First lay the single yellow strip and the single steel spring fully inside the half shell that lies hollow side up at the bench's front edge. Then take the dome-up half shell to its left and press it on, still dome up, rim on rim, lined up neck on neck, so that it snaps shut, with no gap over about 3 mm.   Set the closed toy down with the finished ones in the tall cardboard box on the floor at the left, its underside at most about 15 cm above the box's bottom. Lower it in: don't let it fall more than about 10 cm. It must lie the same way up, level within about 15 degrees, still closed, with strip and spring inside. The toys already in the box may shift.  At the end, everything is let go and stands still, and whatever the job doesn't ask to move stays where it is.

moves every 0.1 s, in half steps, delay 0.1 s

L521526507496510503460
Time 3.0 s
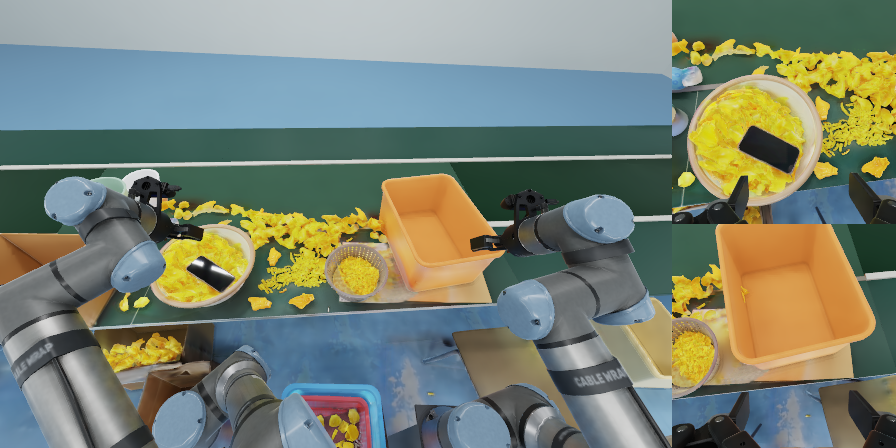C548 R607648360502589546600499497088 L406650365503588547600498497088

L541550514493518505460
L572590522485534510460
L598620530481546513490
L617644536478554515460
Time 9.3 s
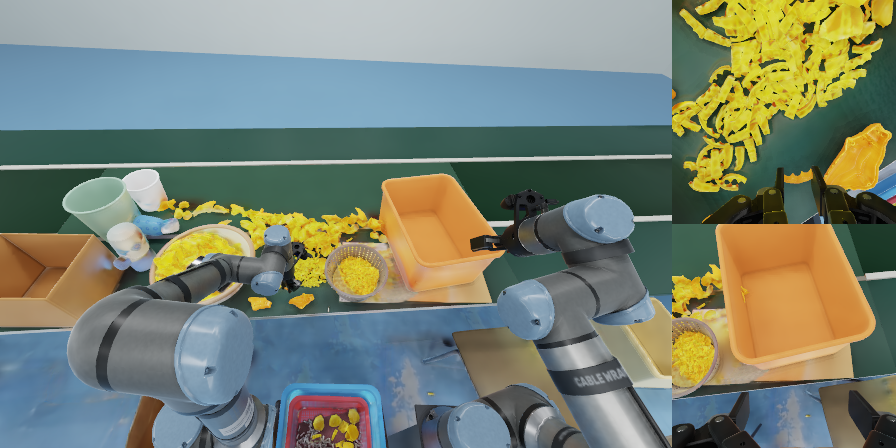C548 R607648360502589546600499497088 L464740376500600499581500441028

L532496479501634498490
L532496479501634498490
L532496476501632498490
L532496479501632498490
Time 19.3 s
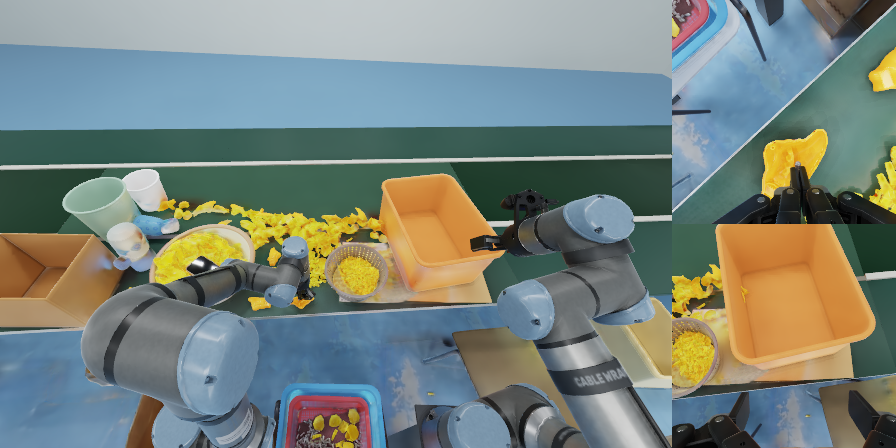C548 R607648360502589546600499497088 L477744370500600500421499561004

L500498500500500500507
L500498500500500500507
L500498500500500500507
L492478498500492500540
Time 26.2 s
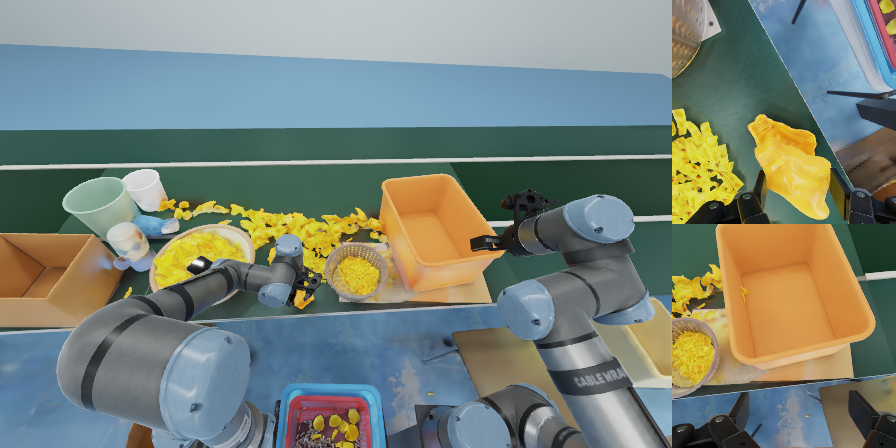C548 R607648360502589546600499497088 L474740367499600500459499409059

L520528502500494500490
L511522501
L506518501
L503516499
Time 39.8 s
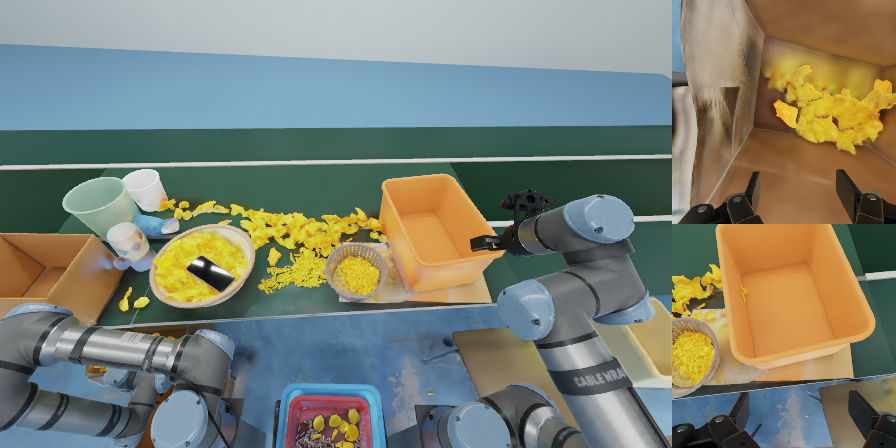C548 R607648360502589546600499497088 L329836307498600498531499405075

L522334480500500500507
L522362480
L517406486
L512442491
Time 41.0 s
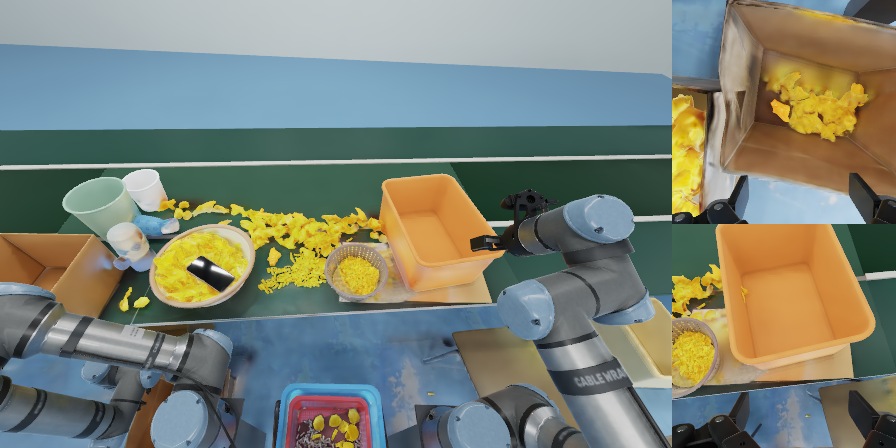C548 R607648360502589546600499497088 L332810304497600498531499405088

hold
hold
hold
hold
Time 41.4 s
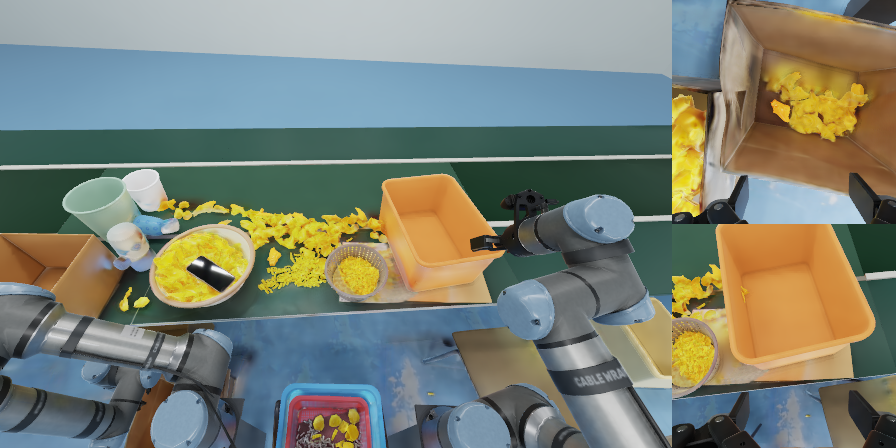C548 R607648360502589546600499497088 L332810304497600498531499405088

hold
hold
hold
hold
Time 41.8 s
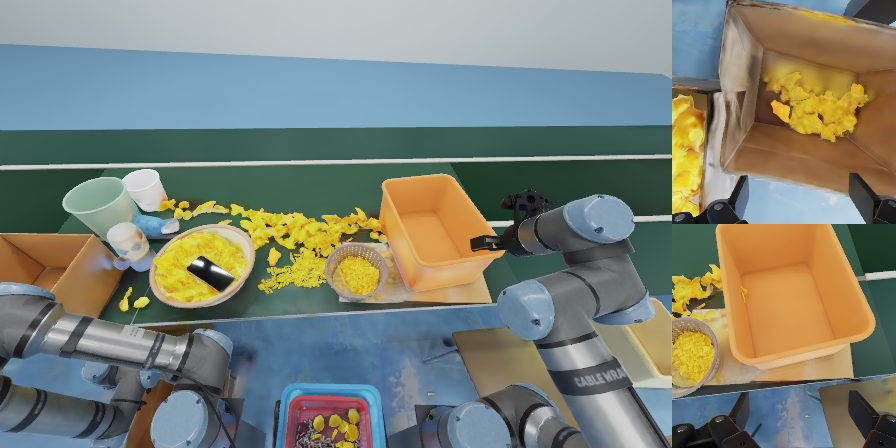C548 R607648360502589546600499497088 L332810304498600498531499405088

done
